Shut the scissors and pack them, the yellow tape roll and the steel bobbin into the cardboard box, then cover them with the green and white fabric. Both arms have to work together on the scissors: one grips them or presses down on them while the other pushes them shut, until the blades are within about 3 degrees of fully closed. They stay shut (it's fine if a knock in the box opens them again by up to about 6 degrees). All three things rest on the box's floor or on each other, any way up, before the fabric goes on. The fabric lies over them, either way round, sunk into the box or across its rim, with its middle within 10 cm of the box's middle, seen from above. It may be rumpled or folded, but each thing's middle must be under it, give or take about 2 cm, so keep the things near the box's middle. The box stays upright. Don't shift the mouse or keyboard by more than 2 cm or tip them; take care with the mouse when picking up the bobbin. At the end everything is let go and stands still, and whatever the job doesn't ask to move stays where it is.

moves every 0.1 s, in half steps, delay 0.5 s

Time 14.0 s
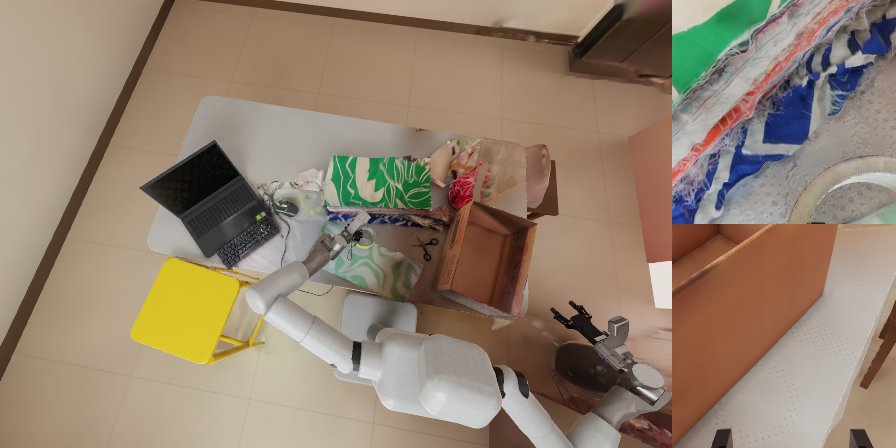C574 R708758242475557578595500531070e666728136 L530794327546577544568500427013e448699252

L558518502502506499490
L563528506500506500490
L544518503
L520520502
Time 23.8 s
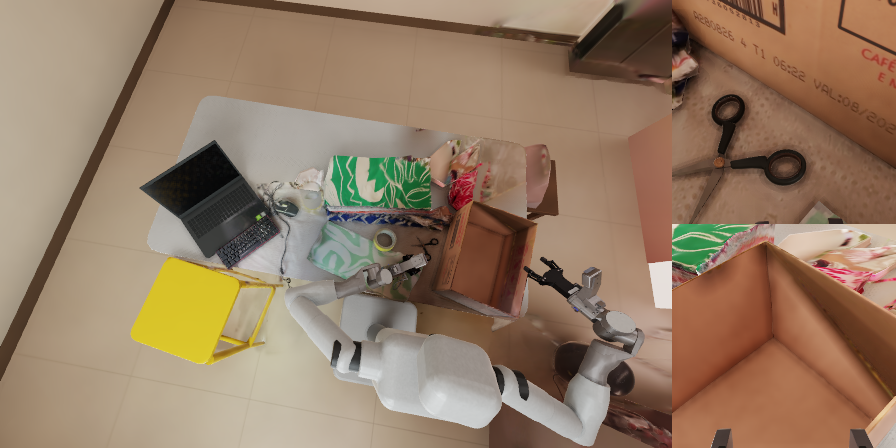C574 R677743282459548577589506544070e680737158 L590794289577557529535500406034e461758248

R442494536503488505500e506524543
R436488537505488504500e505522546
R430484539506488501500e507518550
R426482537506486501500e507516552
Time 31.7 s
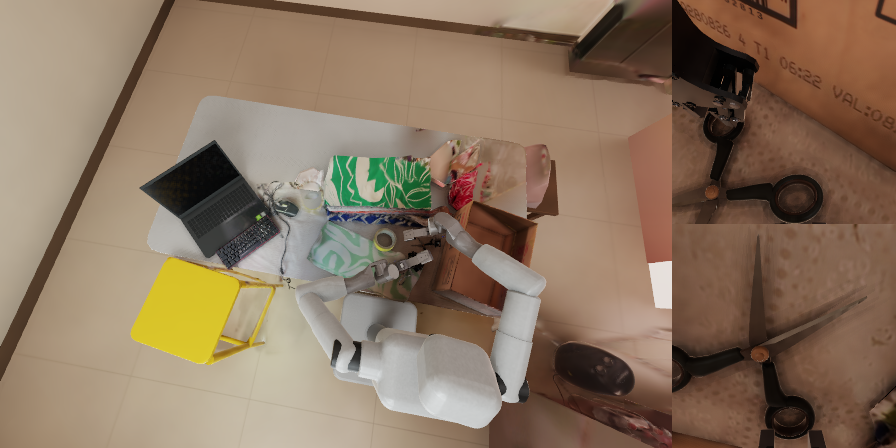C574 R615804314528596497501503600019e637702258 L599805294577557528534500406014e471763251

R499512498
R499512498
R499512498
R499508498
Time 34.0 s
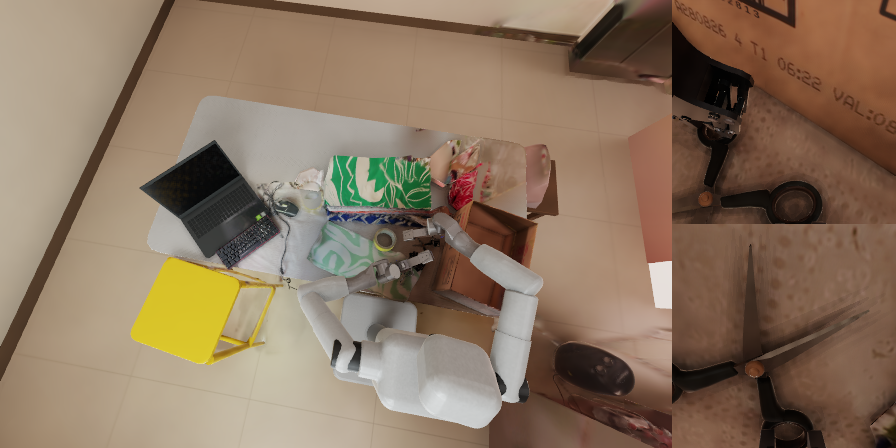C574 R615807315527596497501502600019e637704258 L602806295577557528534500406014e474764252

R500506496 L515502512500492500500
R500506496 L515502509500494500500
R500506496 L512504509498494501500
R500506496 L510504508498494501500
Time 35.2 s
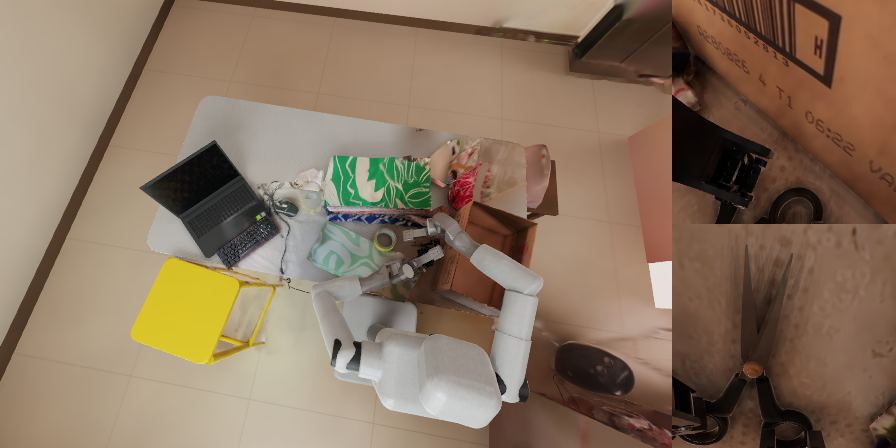C574 R615807315527596498501502600019e637704258 L611806301572558538546501411014e486769253

R499506494 L502502511
R499506494 L501500509
R499506494 L500502512500496500500
R499506494 L501502513
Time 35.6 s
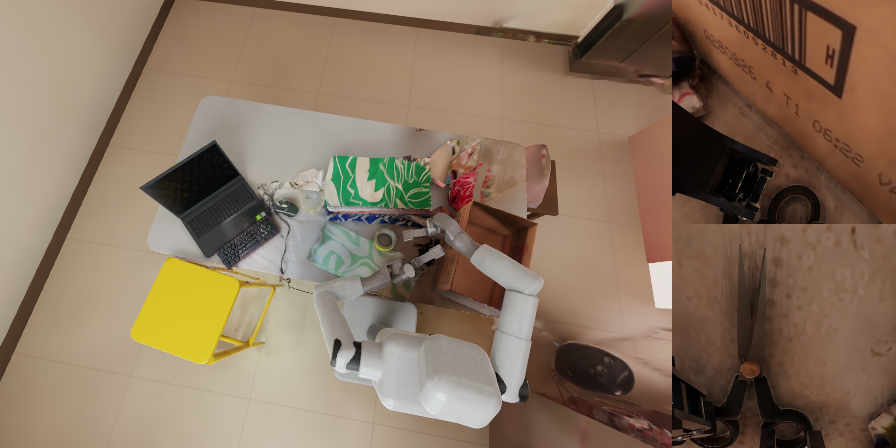C574 R615807315528596498501502600019e638704258 L612807302572557540548500412014e487770253

R499506494 L500502512
R496506493 L497502511
R497506492 L496502509
R497506492 L496502509
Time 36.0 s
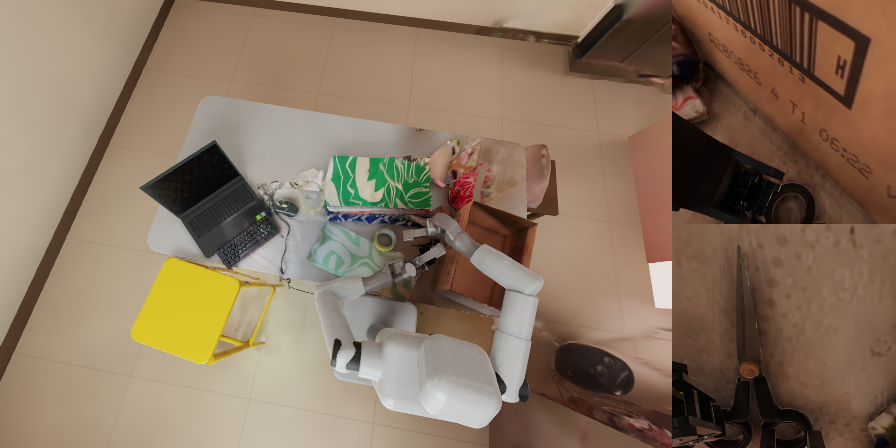C574 R616807315528596498501502600018e638705258 L613807304571557540549500413013e489770253

R497506492 L495502508
R497506492 L494502509
R497506492 L495500508
R497506492 L495500508
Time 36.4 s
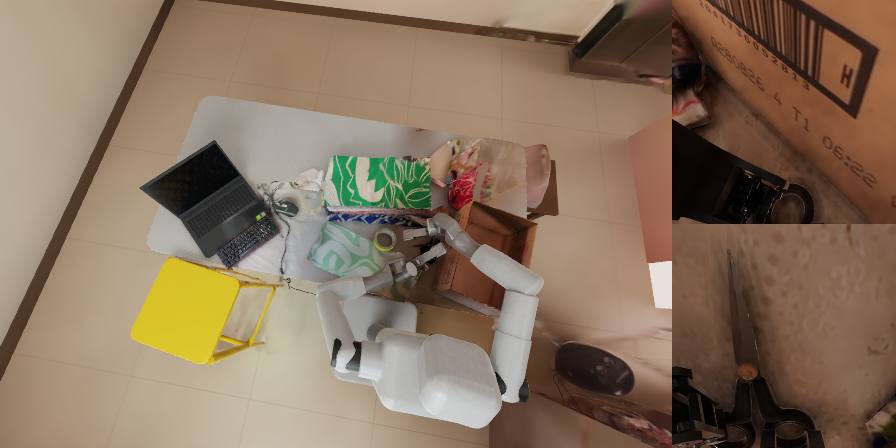C574 R616807316528596498501502600018e638705258 L614807304571557540549500413012e489770253

R497506492 L495500508
R497506492 L495500508
R497506492 L495500508
R497506492 L495500508
R497506492 L495500508
R497506492 L494500506
R497506492 L496500505
R497506492 L496500505
R497506492 L496500505
R497506492 L496500505
R497506492 L496500505
R497506492 L496500505
R497506492 L496500505
R497506492 L496500505
R497506492 L496500505
R497506492 L496500505
R497506492 L498500504
R497506492 L498500504
R497506492 L498500504
R497506492 L498500504
R497506492 L498500504
R497506492
R497506492
R497506492
R497506492
R497506492
R497506492 L471490495500500504510
R497506492 L445480487501504506510
R497506492 L437472475500508504507
R497506492 L440476471498512508512
R497506492 L437480478498514513511
R497506492 L439480486500514512508
R497506492 L438478487501516513500
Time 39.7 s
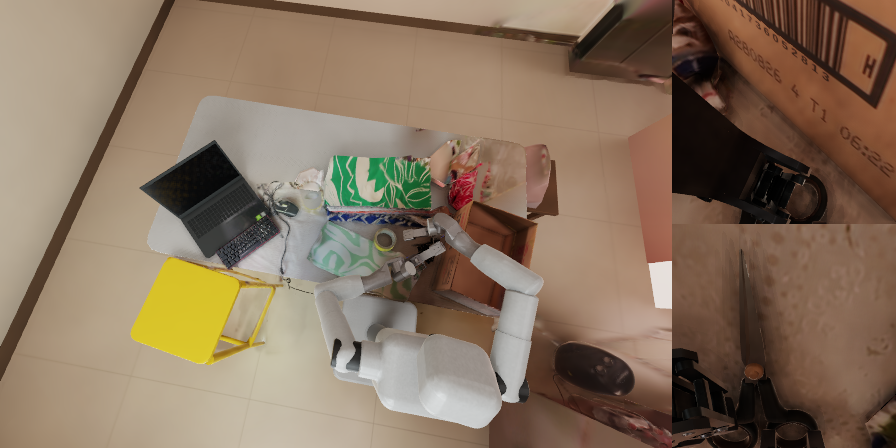C574 R616807316528596498501501600018e638705258 L607805306569559542550503414020e485768253

R497506492 L436480488499520517500
R497506492 L437478490500520519500
R497506492 L434478492502520518500
R497506492 L434480489500520519500
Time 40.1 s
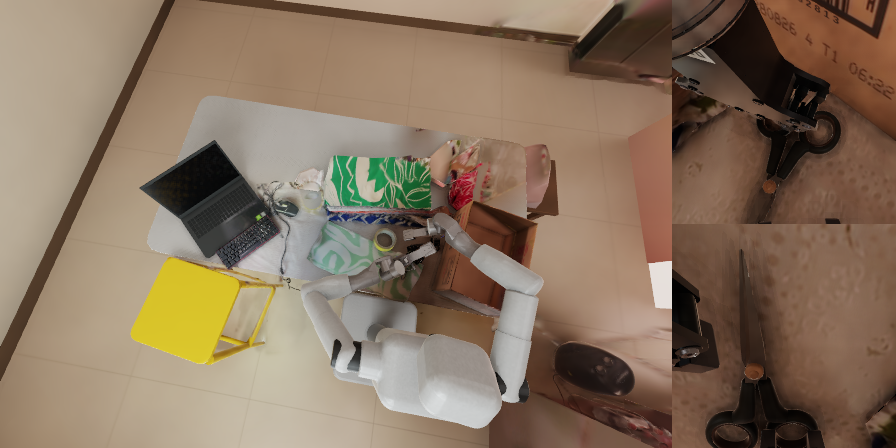C574 R616807316528596498501502600018e638705258 L592801303566566536542507410032e472760254

R497506492 L435482494500518519500
R497506492 L437482494502518518500e461428505
R497506492 L433486495502518518500e462426500
R497506492 L433486495502518518500
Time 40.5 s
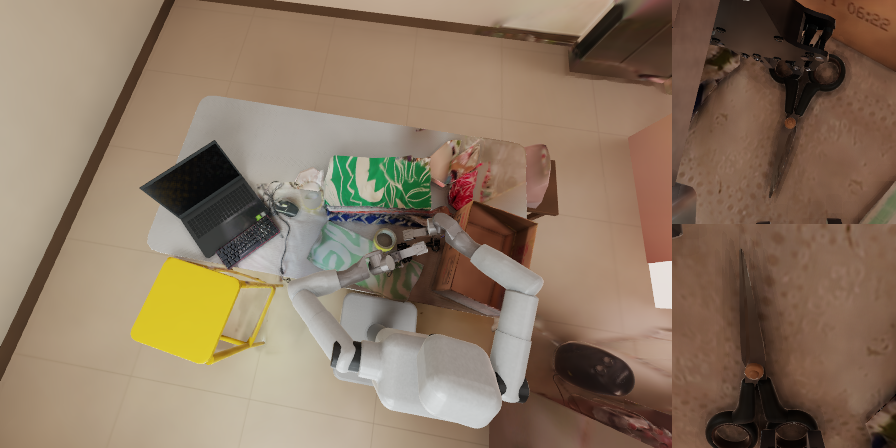C574 R616807316528596498501502600018e638705258 L577797303561574528529512405032e462749255

R497506492 L433490495499518517500
R497506492 L433492495498516515500
R497506492 L433494499500514514500
R497506492 L432498500500514514500
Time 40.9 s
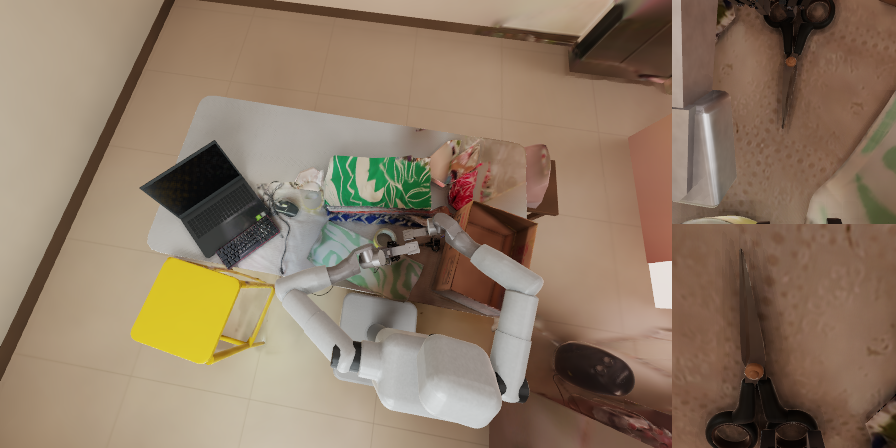C574 R616807316528596498501502600018e638705258 L565794303555580523518516403032e454738255

R497506492 L431500498500514514500
R497506492 L432502500498514513500
R497506492 L432504500498514513500
R497506492 L428506502497512514500
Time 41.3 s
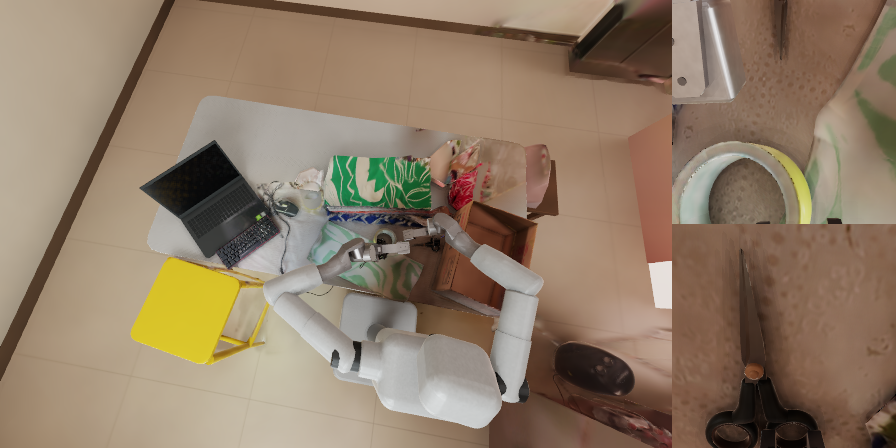C574 R616807316528596498501502600018e638705258 L549792304546587518504518402032e448727252

R497506492 L430506501496510512500
R497506492 L458506498497506507500
R497506492 L457506499498508508500
R497506492 L444508497497512511500
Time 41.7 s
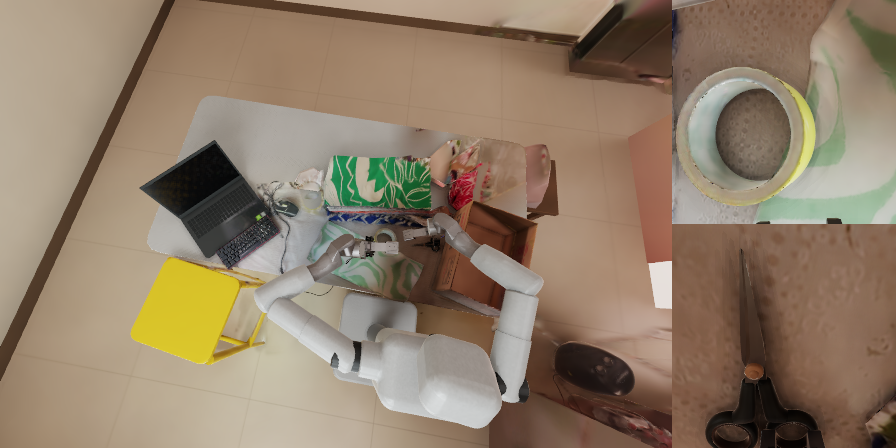C574 R616807316528596498501502600018e638705258 L536792306540590515494519402032e444722248

R497506492 L429508504497512511500
R497506492 L457508496497508507500
R497506492 L456506497498508508500
R497506492 L444508497497512511500
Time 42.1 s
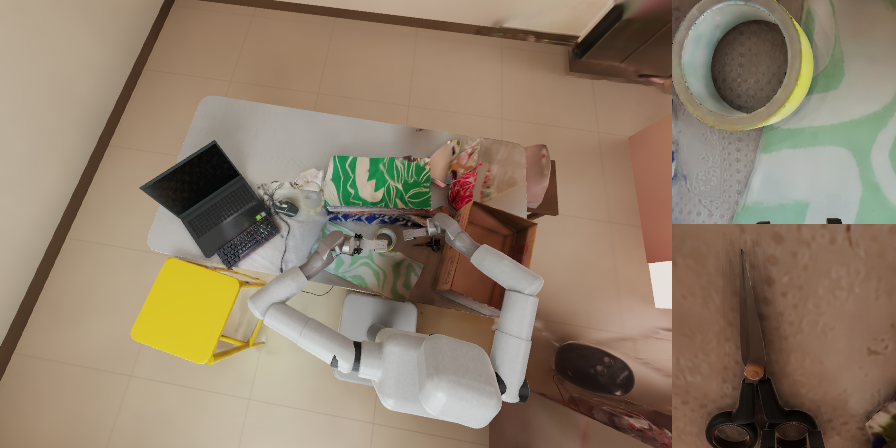C574 R616807316528596498501502600018e638705258 L525792308534593513487518403032e441720243

R497506492 L429508504497510511500
R497506492 L458506498497506507500
R497506492 L457506499497508507500
R497506492 L445508499497512511500
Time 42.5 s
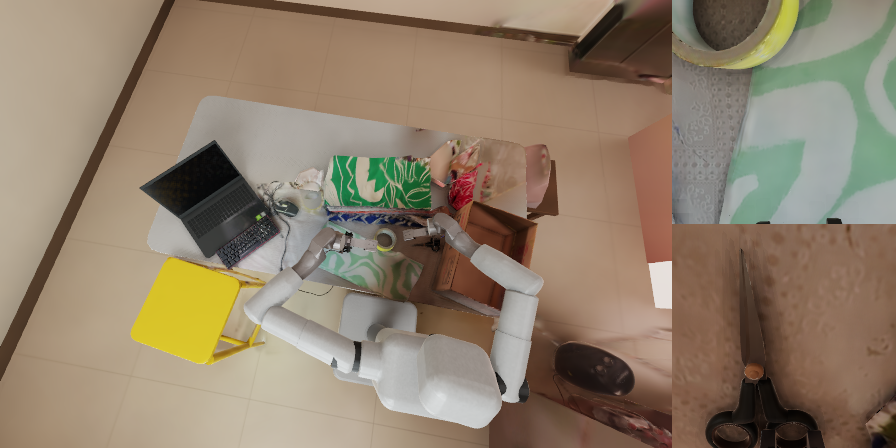C574 R616807316528596498501502600018e638705258 L513792309529595511480518404032e439718240

R497506492 L428508502498510513500
R497506492 L458506498497508507500
R497506492 L457508499497508507500
R497506492 L443508500497512511500
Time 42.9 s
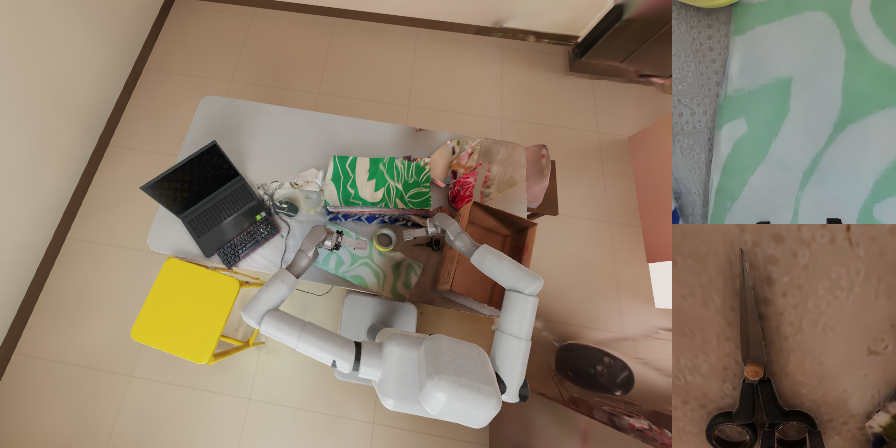C574 R616807316528596498501502600018e638705258 L502793311524597510473517405032e438717237

R497506492 L428508502497512514500
R497506492 L457508499497508507500
R497506492 L458508498497506507500
R497506492 L443508500497510511500
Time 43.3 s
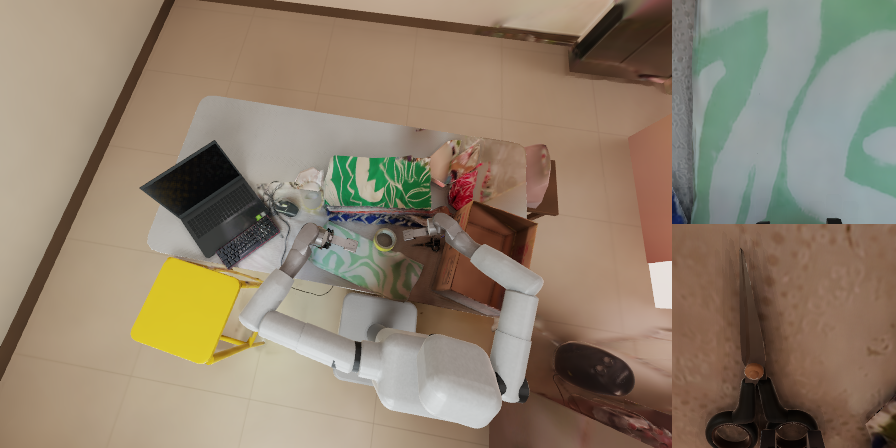C574 R616807316528596498501502600018e638705258 L488793313517598510465515407032e437717235

R497506492 L429508504498512513500
R497506492 L458508500497508507500
R497506492 L458508498497506507500
R497506492 L444508502497510511500e501488502
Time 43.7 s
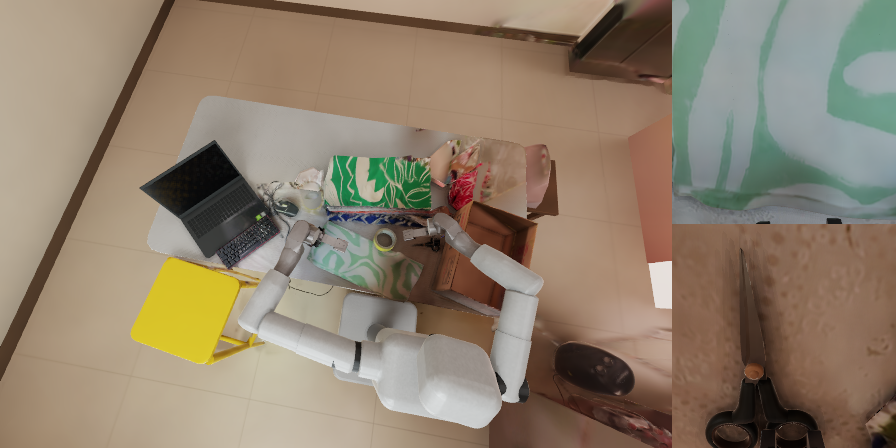C574 R616807316528596498501502600018e638705258 L476794315510599509459513410032e437717234

R497506492 L431508503497512514500e501488502
R497506492 L456504501498508508500
R497506492 L459504502497508507500
R497506492 L444508504497512511500
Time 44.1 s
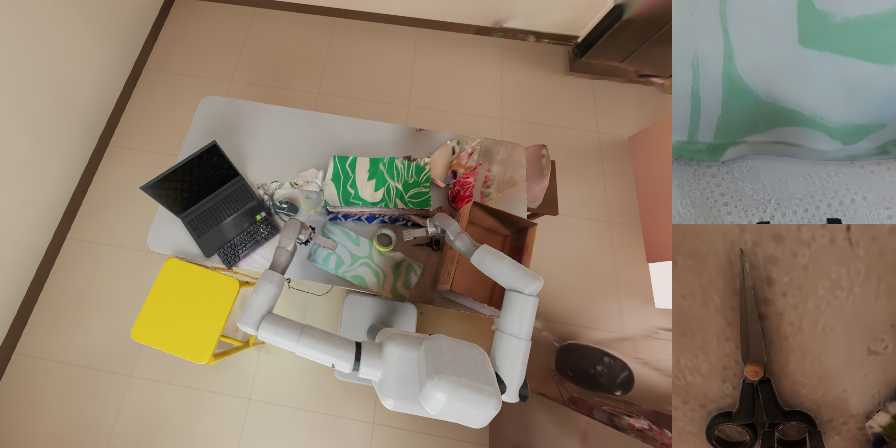C574 R616807316528596498501502600018e638705258 L467794317506599509454511412032e436716234

R497506492 L435508505498510513500
R497506492 L461508501497508507500
R497506492 L469506500497506507500
R497506492 L471506502497508507500
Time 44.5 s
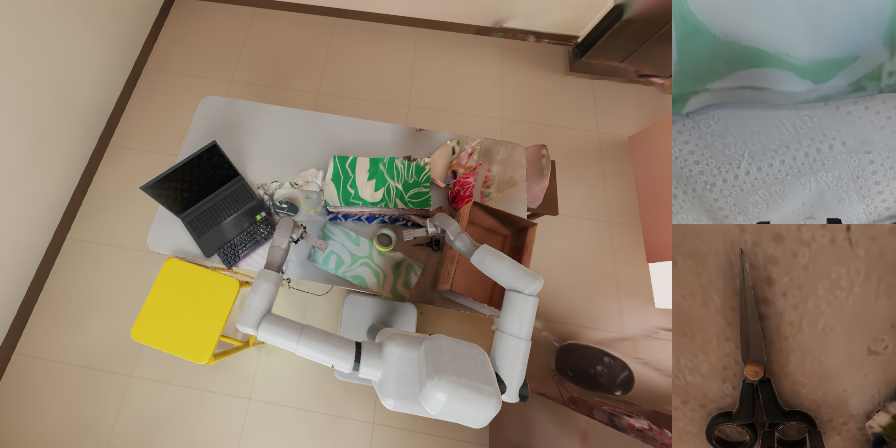C574 R616807316528596498501502600018e638705258 L453795319498600509447507415032e436715234

R497506492 L472508501499508506500
R497506492 L478508499498506504500
R497506492 L483508496498504504500
R497506492 L486506497498504504500
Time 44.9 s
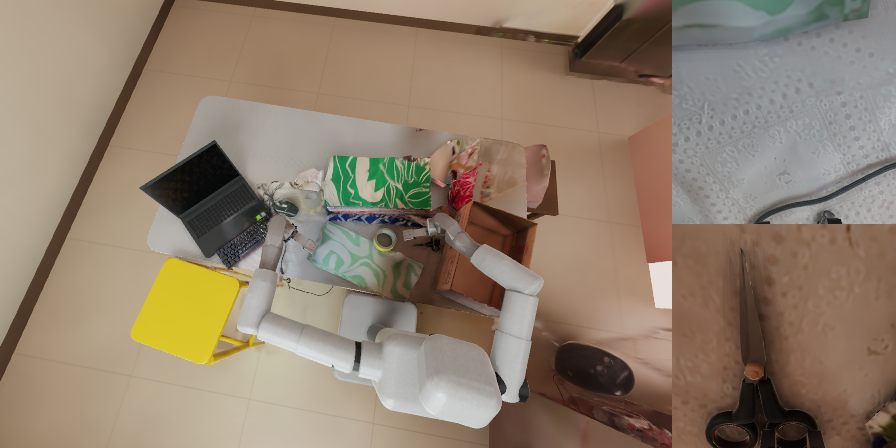C574 R616807316528596498501502600018e638705258 L444795320493599510444504417032e437715234

R497506492 L492506495497504502500
R497506492 L492508495
R497506492 L493508497497504502500
R497506492 L493508497498504504500
